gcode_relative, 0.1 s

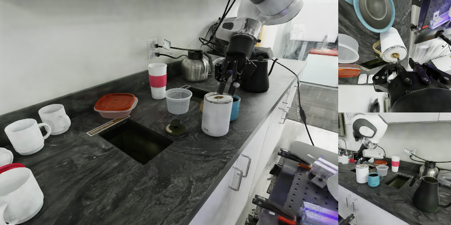R 386 32 159, -7 59 -80, -95 21 23, 37. Camera 165 555 385, 58 -66 -48, -76 -65 -2

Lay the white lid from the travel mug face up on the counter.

G91 G1 X0.3 Y0.0 Z-0.6 A0.0 B0.0 C0.0 S37.2
